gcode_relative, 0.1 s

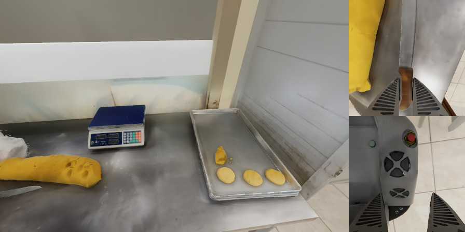R -23 -230 -401, -2 0 -100, 0 -100 0, 119. L 304 773 85, -6 19 -98, -96 -28 0, 32. Base. Camera 55 23 648, 81 -1 -59, -1 -100 0

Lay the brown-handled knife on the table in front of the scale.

T2 G91 G1 X-3.5 Y0.3 Z4.2 A0.0 B0.4 C0.0 S25.6
